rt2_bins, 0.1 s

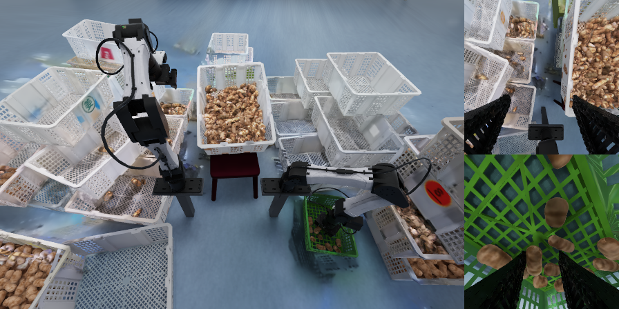R -93 -465 29, -1 -1 -100, -74 -67 1, 49. L 276 275 619, 47 -2 -88, 1 -100 2, 94. Camera -404 7 1039, 62 -1 -78, 0 -100 1

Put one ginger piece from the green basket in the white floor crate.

0 129 129 128 129 128 128 124 128 128 128 128 128 128 0
